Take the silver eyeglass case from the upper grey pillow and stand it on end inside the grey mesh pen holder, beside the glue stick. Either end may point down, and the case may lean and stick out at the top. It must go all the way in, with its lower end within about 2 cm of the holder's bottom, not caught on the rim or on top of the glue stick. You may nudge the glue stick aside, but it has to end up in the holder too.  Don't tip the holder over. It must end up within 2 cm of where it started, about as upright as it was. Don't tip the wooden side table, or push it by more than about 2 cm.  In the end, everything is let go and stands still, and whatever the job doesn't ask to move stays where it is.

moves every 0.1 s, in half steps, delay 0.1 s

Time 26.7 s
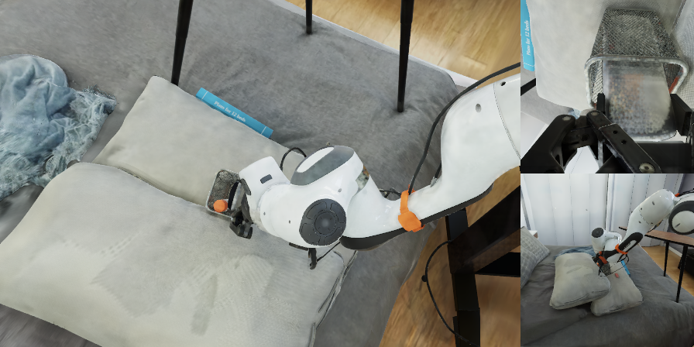C563 R481723347460579547470537412061e610617334

R488508505498500507490
R488508505498500507490
R488508505498500507490
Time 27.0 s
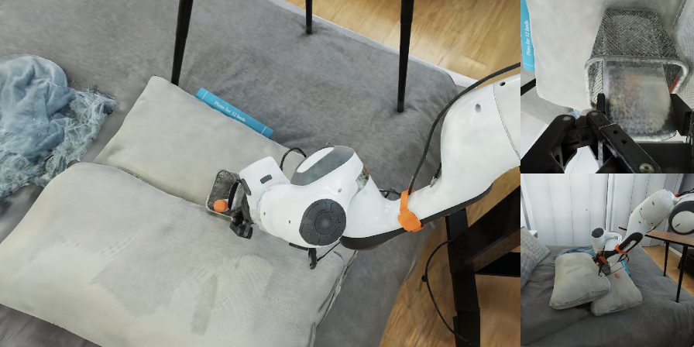C563 R481723347460579546470537412061e610617334

R490506504498500507490
R491502502
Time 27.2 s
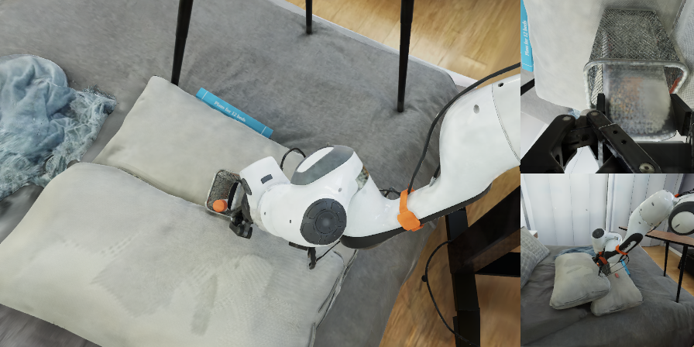C563 R480724347459579546470536412061e610618334

R493498501
R496496498
